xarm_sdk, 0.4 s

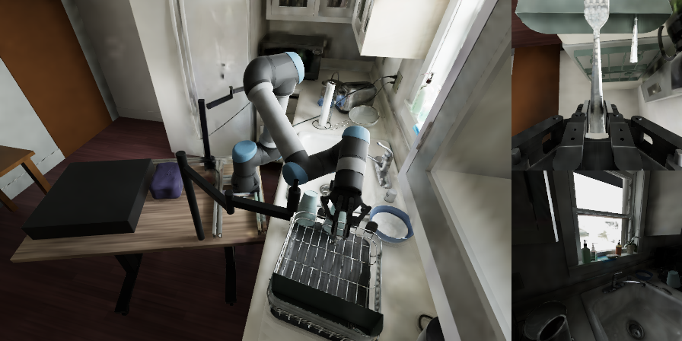R 219 -596 349, -36 -83 -44, 91 -41 4, 16. Camera -25 -951 877, 6 75 -66, 100 -8 0
arm.set_servo_cartesian([219.4, -595.6, 349.3, 174.7, 64.0, 60.8])
arm.set_gripper_position(159)

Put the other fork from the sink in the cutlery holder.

arm.set_servo_cartesian([214.9, -608.6, 348.4, 175.4, 67.7, 61.0])
arm.set_gripper_position(0)
